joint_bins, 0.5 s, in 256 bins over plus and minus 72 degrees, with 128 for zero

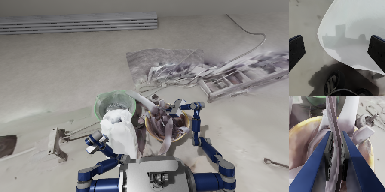R joints -45 88 93 -94 29 107 -49, 585 -177 509, 46 44 -77, 83 -52 20, 9. L joints -118 -117 89 -142 49 144 -3, 327 393 412, 28 -1 -96, 63 -75 20, 86. Camera -89 51 1510, 65 -2 -76, -5 -100 -2

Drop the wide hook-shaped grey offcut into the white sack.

127 151 125 120 125 120 150 0 128 128 128 128 128 128 128 255
